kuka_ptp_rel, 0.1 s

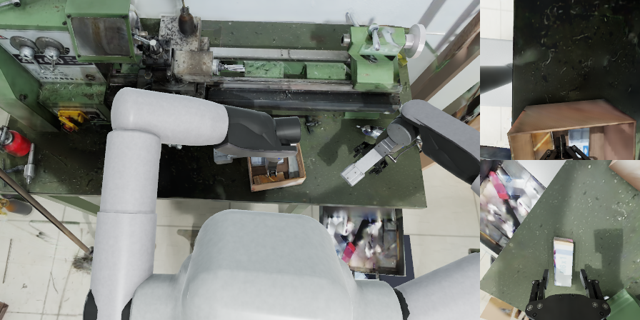R joints 104 66 -128 -103 0 -5 65, 367 -311 55, 0 0 -100, 77 63 0, 55. L joints -99 0 125 -85 86 -57 8, 347 -35 32, 0 0 -100, 99 12 0, 0. Camera 61 39 971, 31 1 -95, 4 -100 0

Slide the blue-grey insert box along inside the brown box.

R: GRIP(55.1)
L: PTP_REL {A1 1.14, A2 -0.44, A3 0.63, A4 0.91, A5 0.54, A6 0.64, A7 -0.09}
